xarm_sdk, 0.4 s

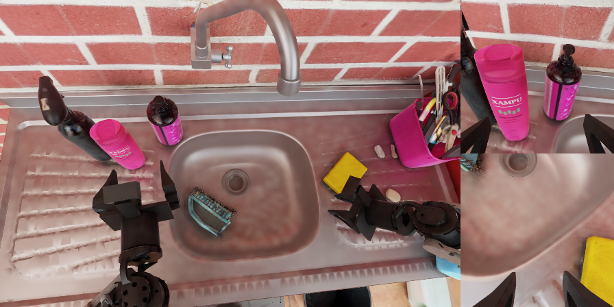R 393 -245 58, 32 39 -87, 77 -64 0, 40. L 477 192 192, 95 10 -29, 11 -99 1, 83. Camera 349 82 662, 30 -13 -94, -10 -99 10
right.set_servo_cartesian([393.1, -245.2, 57.7, -179.7, -30.0, 50.1])
right.set_gripper_position(380)
left.set_servo_cartesian([476.8, 192.0, 191.6, 177.1, -73.2, 8.9])
left.set_gripper_position(786)

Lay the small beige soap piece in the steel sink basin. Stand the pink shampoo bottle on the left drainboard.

right.set_servo_cartesian([392.3, -318.5, 64.5, -180.5, -30.0, 50.7])
right.set_gripper_position(387)
left.set_servo_cartesian([481.4, 219.4, 168.6, 179.8, -68.0, 14.3])
left.set_gripper_position(792)
